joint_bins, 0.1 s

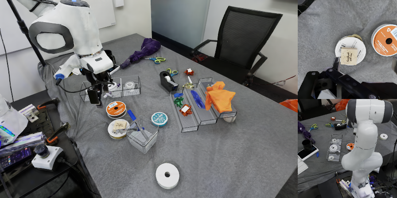R joints -18 -4 -11 -151 -3 147 12, 369 -211 173, -1 -1 -100, 65 76 -1, 88. Camera 251 -713 606, 41 61 -68, 81 -59 -4

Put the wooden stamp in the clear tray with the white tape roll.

127 133 128 130 131 131 127 255
